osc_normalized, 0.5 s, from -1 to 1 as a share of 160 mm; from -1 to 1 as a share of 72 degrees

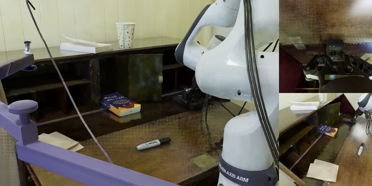R 566 -354 9, 47 0 -88, 1 100 0, 56. Camera -390 557 468, 79 -53 -30, -55 -83 0

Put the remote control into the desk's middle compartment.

[-0.048, 0.191, 0.235, -0.008, 0.011, -0.013, 0.63]
